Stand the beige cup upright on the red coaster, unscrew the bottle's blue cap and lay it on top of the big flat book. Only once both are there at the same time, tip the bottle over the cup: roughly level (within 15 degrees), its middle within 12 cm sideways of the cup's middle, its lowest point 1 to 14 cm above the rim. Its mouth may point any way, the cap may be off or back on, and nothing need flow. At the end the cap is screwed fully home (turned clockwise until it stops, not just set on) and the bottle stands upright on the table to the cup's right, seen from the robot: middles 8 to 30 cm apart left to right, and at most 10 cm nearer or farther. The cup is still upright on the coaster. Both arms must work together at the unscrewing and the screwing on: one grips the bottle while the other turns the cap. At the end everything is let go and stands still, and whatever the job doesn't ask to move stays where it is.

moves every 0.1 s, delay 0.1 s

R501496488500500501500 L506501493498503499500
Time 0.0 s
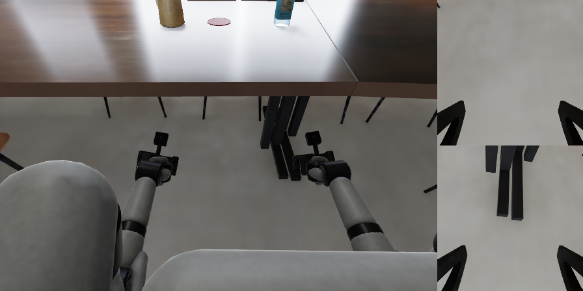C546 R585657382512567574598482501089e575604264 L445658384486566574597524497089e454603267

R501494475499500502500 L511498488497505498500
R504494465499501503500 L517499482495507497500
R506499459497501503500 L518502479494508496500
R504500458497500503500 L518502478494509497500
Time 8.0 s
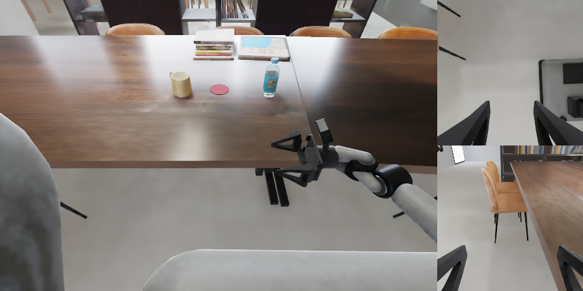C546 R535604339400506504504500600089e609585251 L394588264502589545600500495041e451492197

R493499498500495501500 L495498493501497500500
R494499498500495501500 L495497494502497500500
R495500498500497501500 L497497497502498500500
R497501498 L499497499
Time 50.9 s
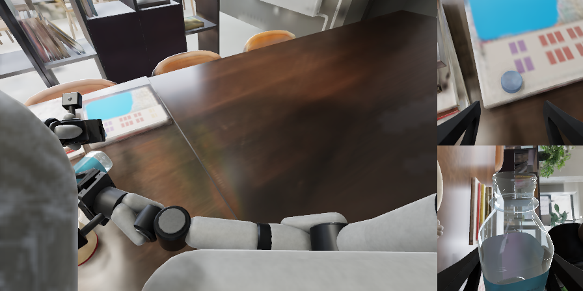C546 R419598314407506535496400506056e549593281 L398617378483565574598500522060e420531278

hold
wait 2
R500499500492501503490
R500499500484501506490
R500499499475502510490
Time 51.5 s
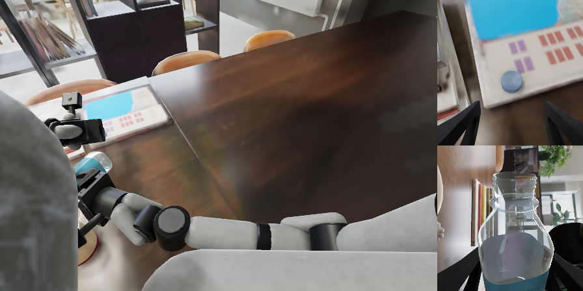C546 R418599314406507535499401516056e548595279 L398617378483565574598500522060e420531278

R501497501470502512490
R501499499468502512490
R501500499468502511490
R510505499474499509490
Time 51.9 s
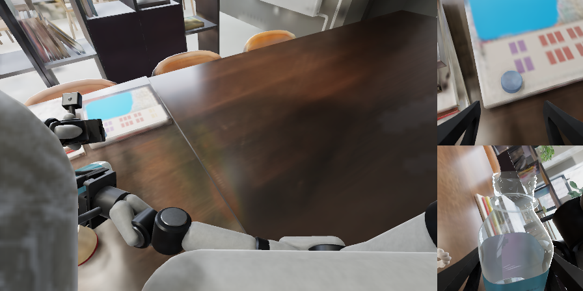C546 R418598314407506535516418555056e548600272 L398617378483565574598500522060e420531278

R520507501479497507490
R527512503481497505490
R528515502481497504490 Le504495504
R526514498481495505490 Le505495504
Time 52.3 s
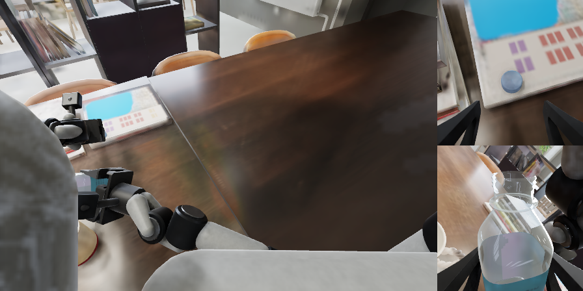C546 R428599315404505529521440578056e554603265 L398618377483566573597501522060e420531278

R527512500481496505490 L500497502
R527512501481496504490 L500496503
R526511499481496504490
R527511500481496504490 L497507507
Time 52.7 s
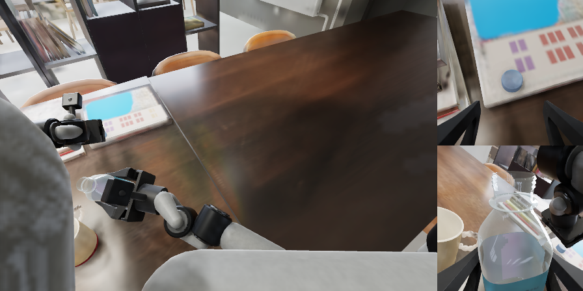C546 R437602316403505523520461590056e561605261 L399617378483565574598500522060e421531280

R527511499481496503490 L496514515
R527512500480496502490 L498519519
R526511500480496503490 L502525517
R528511500484495502490 L502525513
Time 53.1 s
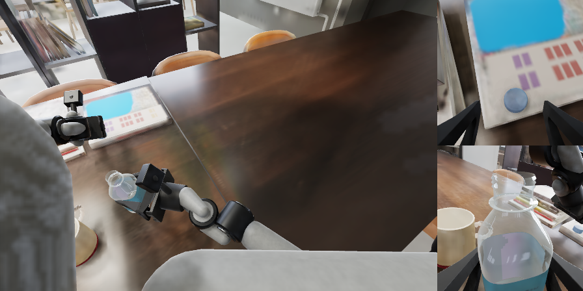C546 R447605317402504517516488598056e567605257 L396621386482563575597500523060e424536285

R528511499487495501490 L502519510
R519508499492497500490 L502512505
R515508498497497500490 L502509503
R514509497499497500490 L500508503
